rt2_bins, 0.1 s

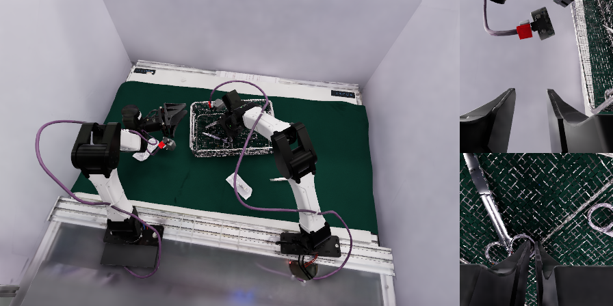R 421 -5 26, 29 37 -88, 78 -62 0, 5. L 435 171 167, 31 -95 -1, -2 0 -100, 33. Camera -159 -41 932, 48 3 -88, 6 -100 0

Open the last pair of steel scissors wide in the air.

0 128 128 139 128 128 128 255 128 128 128 128 128 128 156
